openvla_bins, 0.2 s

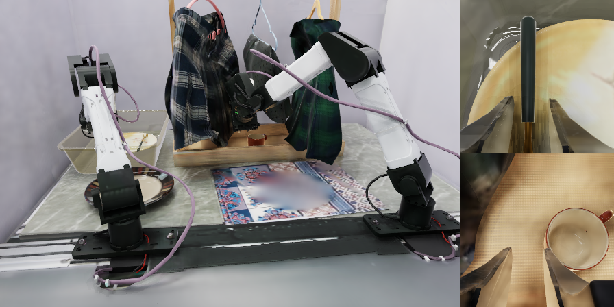R 44 -89 1062, -3 0 100, 99 -11 3, 27. L -433 -69 1167, -11 -4 99, 99 -5 11, 28. Camera 439, 0 -92 -39

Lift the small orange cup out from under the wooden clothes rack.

129 127 132 126 129 127 76 129 129 128 128 128 128 83
